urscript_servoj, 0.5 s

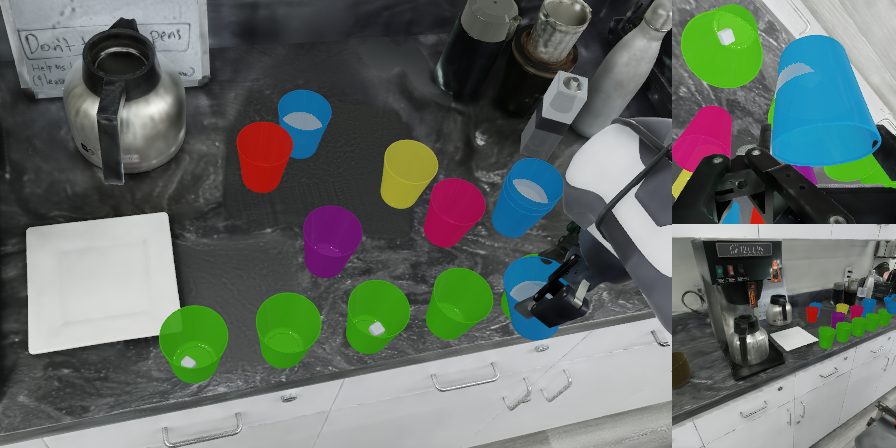R joints -37 -3 2 -128 21 126 -95, 459 -253 183, 19 20 -96, -73 69 0, 74. Camera 178 164 854, 49 -26 -83, -24 -96 15
servoj([-0.6497, -0.0601, 0.0367, -2.2409, 0.3617, 2.1928, -1.6597])
rq_move(42)

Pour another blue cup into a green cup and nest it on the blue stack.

servoj([-0.6126, 0.0180, 0.1098, -2.2329, 0.0206, 2.2575, -1.3512])
rq_move(156)
